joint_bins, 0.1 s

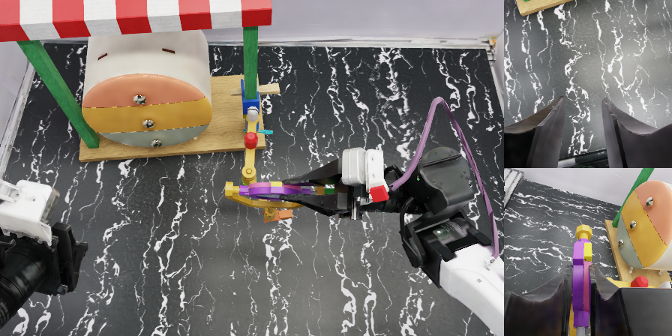R joints 22 72 40 36 -66 -12, 252 -39 266, 3 100 1, 96 -3 29, 16. L joints -1 31 55 -59 10 6, 172 277 238, 81 -17 -56, -21 -98 1, 36. Camera -7 10 853, 44 1 -90, 3 -100 0

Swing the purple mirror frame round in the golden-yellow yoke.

130 125 122 132 130 108 2 128 128 128 128 128 128 101
